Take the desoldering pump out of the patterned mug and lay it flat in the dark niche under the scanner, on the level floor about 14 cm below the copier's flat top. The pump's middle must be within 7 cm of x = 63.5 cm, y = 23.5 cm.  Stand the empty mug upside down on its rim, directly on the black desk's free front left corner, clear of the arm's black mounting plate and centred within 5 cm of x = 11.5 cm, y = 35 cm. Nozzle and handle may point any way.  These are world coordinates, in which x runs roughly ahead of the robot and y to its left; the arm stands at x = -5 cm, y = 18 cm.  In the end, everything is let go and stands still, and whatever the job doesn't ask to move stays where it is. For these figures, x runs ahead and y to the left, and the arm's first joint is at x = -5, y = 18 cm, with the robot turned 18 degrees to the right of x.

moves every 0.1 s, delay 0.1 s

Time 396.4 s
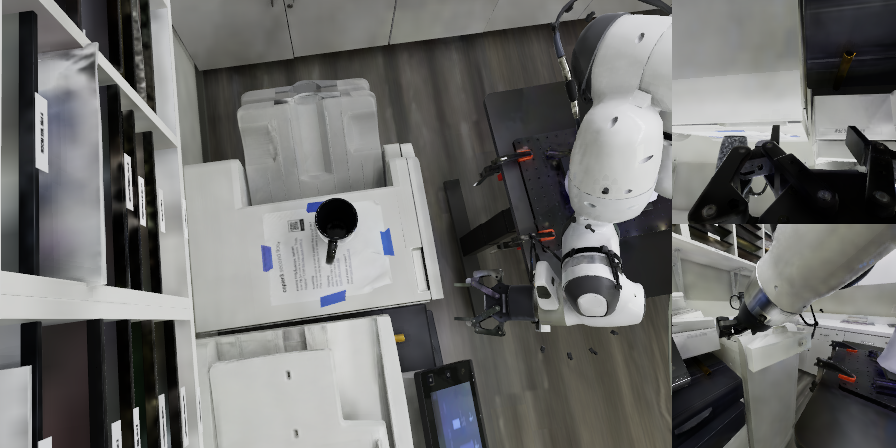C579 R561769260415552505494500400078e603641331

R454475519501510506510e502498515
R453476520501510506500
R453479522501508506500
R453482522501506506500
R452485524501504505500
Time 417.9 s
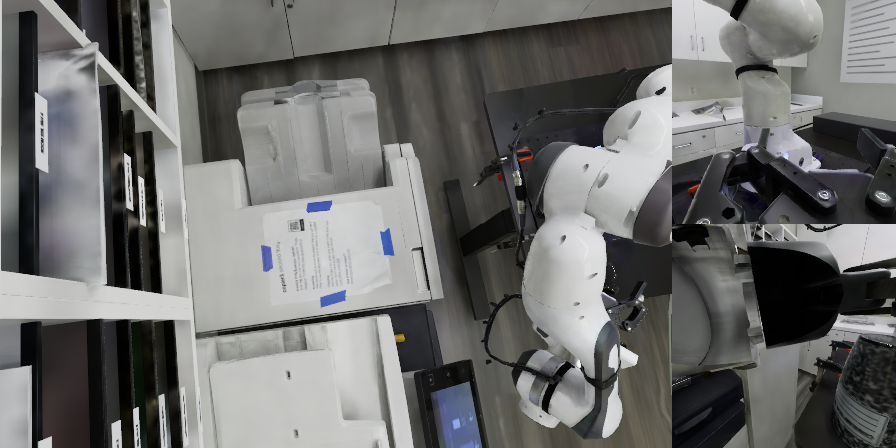C579 R644739276552485584585500448088e594666294

hold
hold
hold
hold
hold
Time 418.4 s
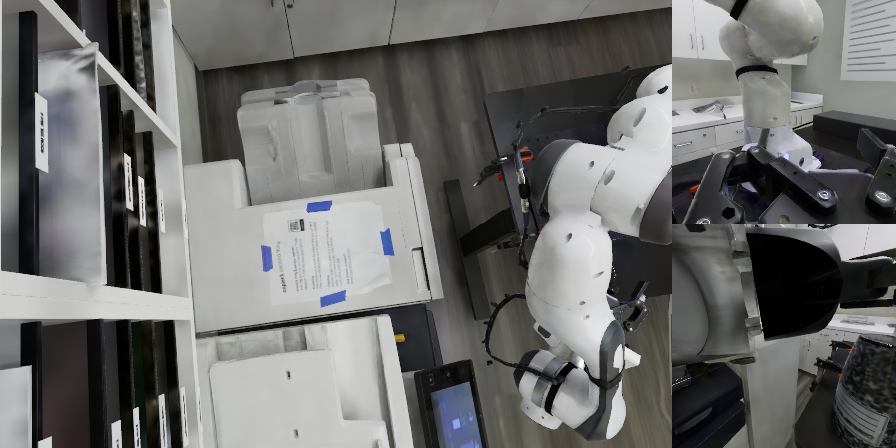C579 R644738276551486585585500448088e595664294

hold
hold
hold
hold
hold
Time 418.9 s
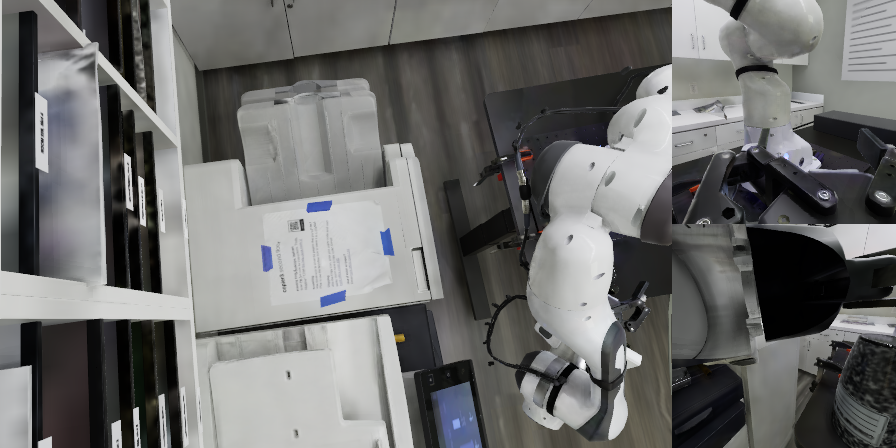C579 R644738276551486585586500449088e595664294

hold
hold
hold
hold
hold
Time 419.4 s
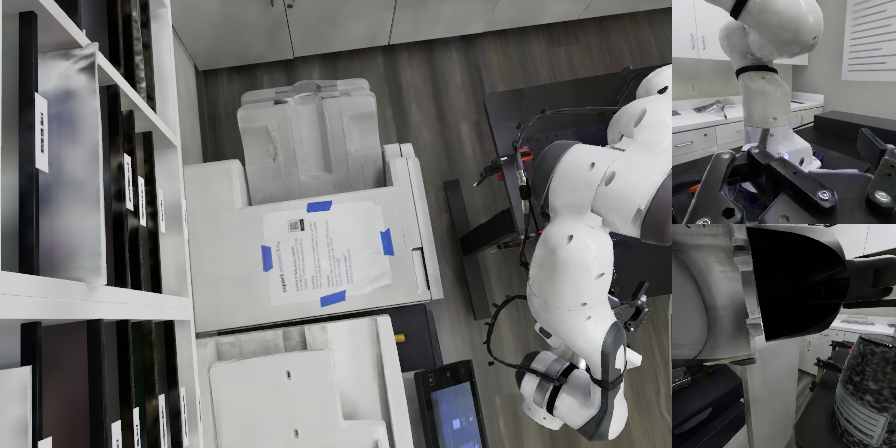C579 R644738276551486585586500449088e595664294

done
